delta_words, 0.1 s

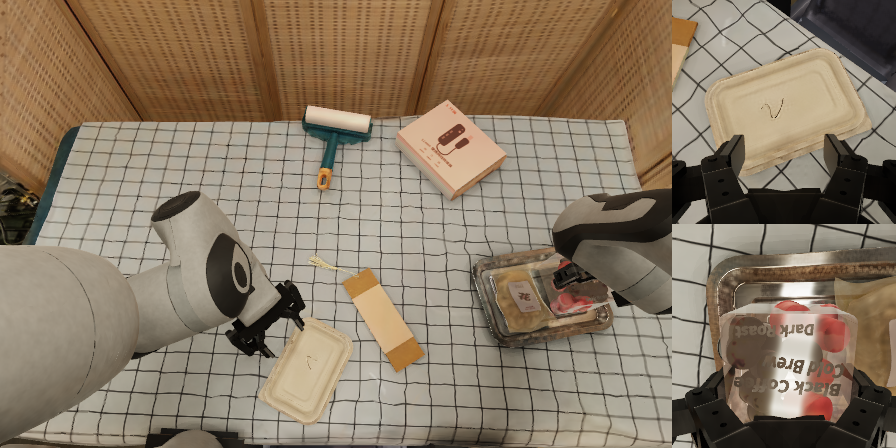R 472 769 229, 0 100 0, -99 0 -15, 78. L -94 753 118, 34 87 -37, -73 0 -68, 59. Camera 839, 0 91 41, 100 0 0

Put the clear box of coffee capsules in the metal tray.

R left 7 down 9 near 7 tipaway 0 close 35 L open 1
